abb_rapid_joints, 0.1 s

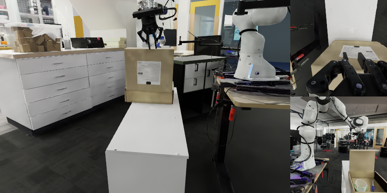R joints 45 13 -30 -114 6 117 98, 527 150 346, -16 -5 -99, 99 5 -16, 30. Camera 366 1119 388, 19 -93 -31, -98 -20 0
MoveAbsJ [44.6,13.5,-30.1,-114.3,6.4,117.3,98.2], vmax, fine, tool0;
g_MoveTo 29.8;

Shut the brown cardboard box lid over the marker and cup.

MoveAbsJ [41.9,15.4,-30.8,-117.6,7.0,124.0,94.2], vmax, fine, tool0;
g_MoveTo 30.3;
